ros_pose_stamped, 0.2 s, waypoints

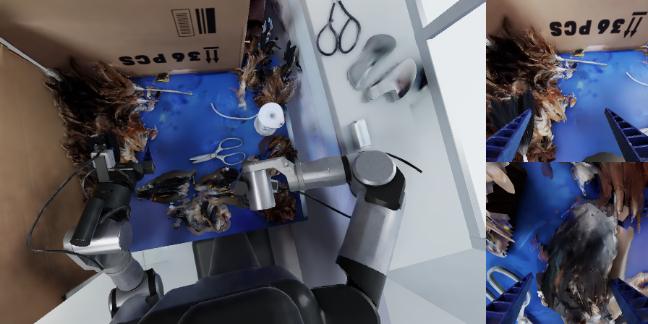R 268 -105 31, 1 2 -100, -95 33 0, 102. L 439 213 194, 81 -15 -56, -16 -99 2, 103. Camera 283 -43 919, 7 -10 -99, -20 -98 8
right_pose: {position: {x: 0.2682, y: -0.1049, z: 0.0308}, orientation: {x: -0.580, y: 0.815, z: 0.005, w: 0.008}}
right_gripper: {position: 0.1015}
left_pose: {position: {x: 0.4395, y: 0.2130, z: 0.1940}, orientation: {x: 0.881, y: -0.066, z: 0.466, w: 0.048}}
left_gripper: {position: 0.1034}

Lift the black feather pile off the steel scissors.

right_pose: {position: {x: 0.2681, y: -0.1048, z: 0.0307}, orientation: {x: -0.580, y: 0.814, z: 0.005, w: 0.009}}
right_gripper: {position: 0.1034}
left_pose: {position: {x: 0.4395, y: 0.2133, z: 0.1940}, orientation: {x: 0.881, y: -0.065, z: 0.466, w: 0.048}}
